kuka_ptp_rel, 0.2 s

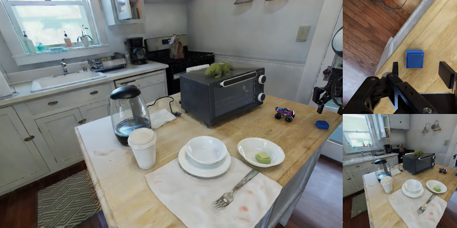R joints -41 11 -1 -137 0 147 14, 372 -336 75, -1 1 -100, 82 58 0, 62. Camera 297 481 413, 71 -53 -47, -62 -78 -7

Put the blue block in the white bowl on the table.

PTP_REL {A1 -0.02, A2 1.87, A3 0.05, A4 0.11, A5 0.03, A6 1.59, A7 -0.44}
GRIP(62.0)
